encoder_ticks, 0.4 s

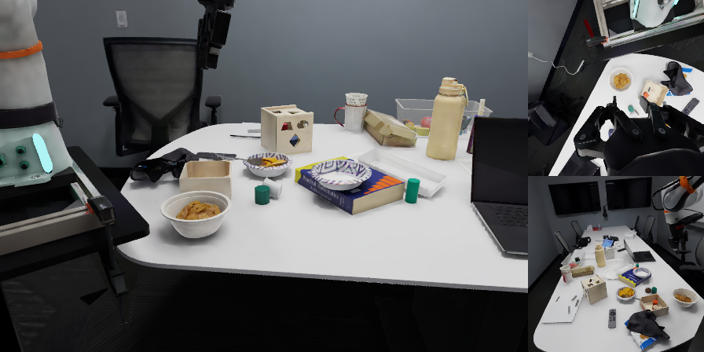R joints -14 -18 -9 -145 -14 115 -4, 323 -183 355, -26 -8 -96, 21 97 -13, 56. Camera -61 -921 449, 54 75 -38, 82 -58 0
1887,1842,1944,396,1892,3359,2006,56

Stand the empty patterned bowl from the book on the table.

1873,2012,1868,504,2044,3447,1868,30
